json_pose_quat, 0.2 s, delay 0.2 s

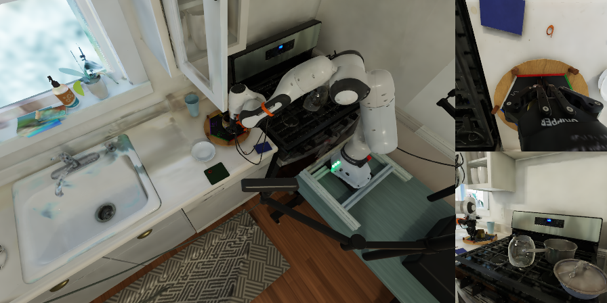R 418 -477 41, -1 0 -100, 100 0 -1, 11. Camera 867 132 1056, -28 -44 -85, -84 54 0
{"arm": {"position": [0.418, -0.477, 0.041], "rotation": [0.003, -0.709, -0.706, 0.001], "gripper": 0.011}}

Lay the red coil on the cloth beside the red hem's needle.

{"arm": {"position": [0.444, -0.469, 0.072], "rotation": [0.001, -0.747, -0.665, 0.001], "gripper": 0.019}}
